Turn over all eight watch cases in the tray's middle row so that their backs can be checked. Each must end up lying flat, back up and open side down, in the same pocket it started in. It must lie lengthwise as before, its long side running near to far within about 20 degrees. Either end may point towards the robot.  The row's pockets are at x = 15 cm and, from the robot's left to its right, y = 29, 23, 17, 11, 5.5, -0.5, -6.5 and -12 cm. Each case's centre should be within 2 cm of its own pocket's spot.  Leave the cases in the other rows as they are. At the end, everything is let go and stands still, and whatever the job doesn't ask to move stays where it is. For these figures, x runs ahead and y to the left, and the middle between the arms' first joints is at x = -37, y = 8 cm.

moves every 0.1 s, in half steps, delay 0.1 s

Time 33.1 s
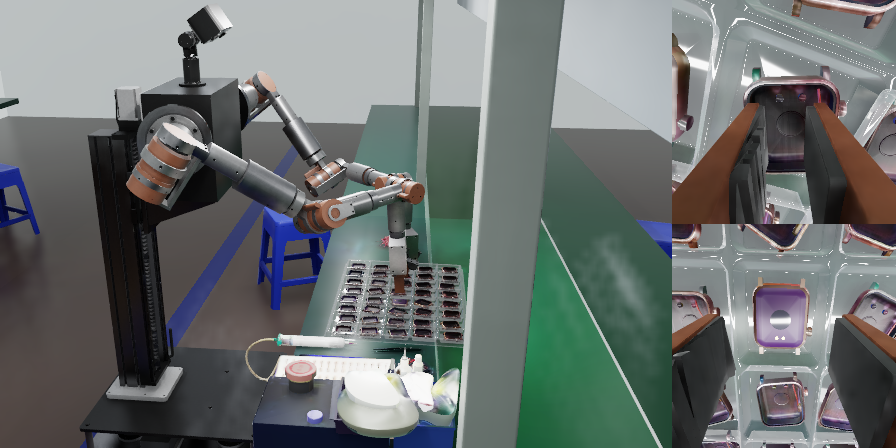C520 R546705684508600499490500400041e487634629 L553715727501600498522498403019e504649788

L500500500500500500510
L500500500500500500510
L500500500500500500510
L500500500500500500510
L500500500500500500510
L500500500500500500510
L500500500500500500510
R500490500504488496525 L500488500500500500510
R500482500507478491525 L500474500500500500510
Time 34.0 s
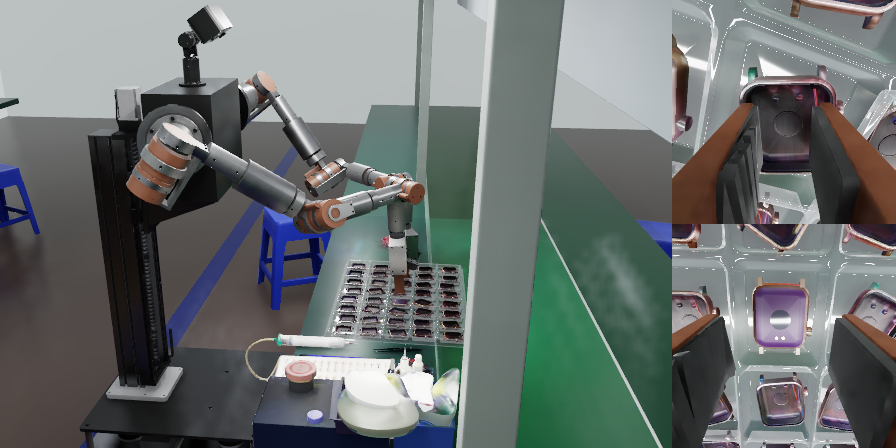C520 R547704684509600501493501400059e487636626 L552715727500600499522499403019e504649789

R502476498512460483507 L499450490484508500510
R502472500518446478500 L496430480466514497510
R500472500521436474500 L488436457441520496510
R498472502523430472500 L477448432425528495510
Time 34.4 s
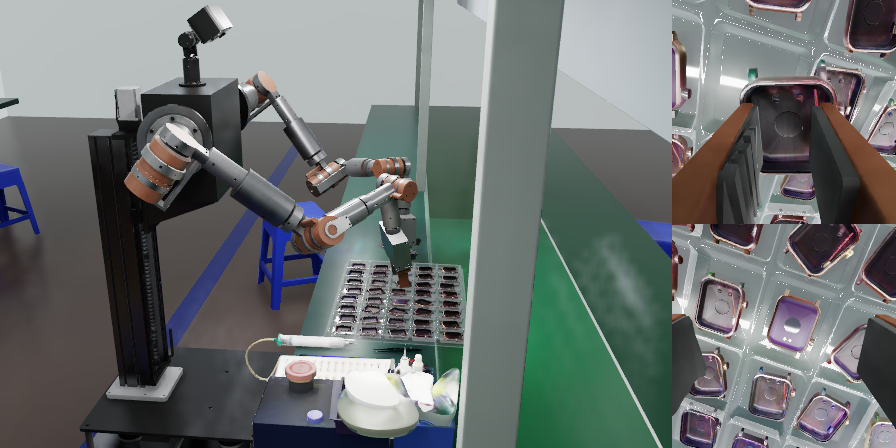C520 R547697686521596520533512406067e486643612 L551701720501596472511472405019e502653795

R496476504523428470500 L473464426429526497510
R497476508525428469500 L472474424434524499510
R495480515523428472500 L478484444456516498510e461532496
R494482519523428472500 L486490459476506500510e474520482
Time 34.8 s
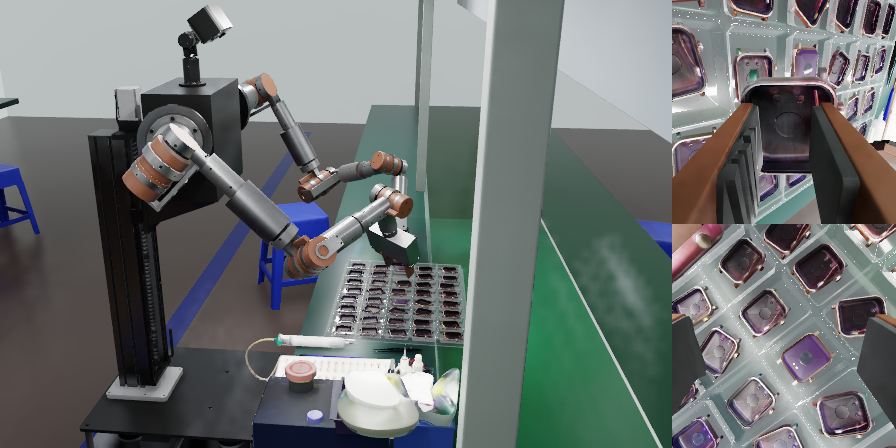C520 R546691688522584549581512443067e483649596 L546695706495574433495433426019e494662803

R494484523521436474500e488512483 L491494475488504501510
R495488527520444478500e492510505 L497498494498502500510
R494492525515458484500 L500500502500500500510
R496492520511472489500 L500500500500500500510
